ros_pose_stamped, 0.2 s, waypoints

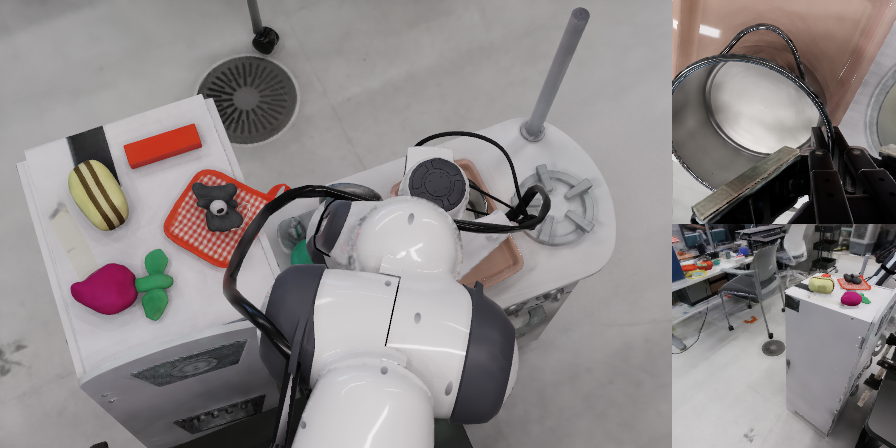R 561 -369 -304, 19 -11 -98, -36 92 -17, 7. Camera 96 -65 1054, 35 -13 -93, -34 -94 0
pose: {position: {x: 0.5610, y: -0.3688, z: -0.3042}, orientation: {x: -0.192, y: 0.975, z: -0.070, w: 0.082}}
gripper: {position: 0.0073}

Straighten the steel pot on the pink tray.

pose: {position: {x: 0.5347, y: -0.3756, z: -0.3042}, orientation: {x: -0.189, y: 0.976, z: -0.080, w: 0.078}}
gripper: {position: 0.0002}
